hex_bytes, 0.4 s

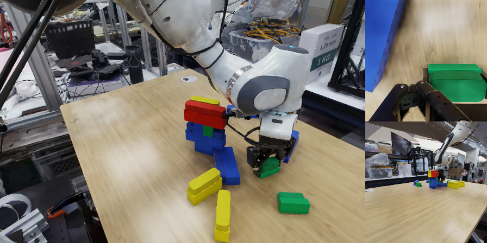R 211 483 462, -1 100 0, 93 0 36, 63. Camera 494, -4 55 83, 100 6 0

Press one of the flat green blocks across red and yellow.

84A7DB4C47FF80777D71B
